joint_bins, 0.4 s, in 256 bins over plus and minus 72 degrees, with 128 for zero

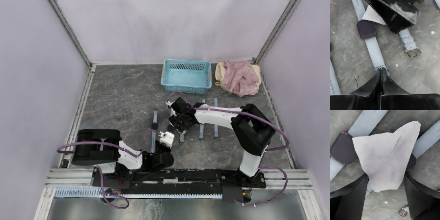R joints 49 108 65 -28 4 9, 248 -27 18, 26 21 -94, 64 -77 0, 60. L joints -83 92 17 34 -54 -35, 155 48 23, 85 -35 -39, -38 -93 0, 2. Camera -128 25 869, 50 6 -87, 6 -100 -3

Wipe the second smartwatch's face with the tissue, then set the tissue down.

128 128 128 128 128 128 140 128 128 128 128 128 128 4
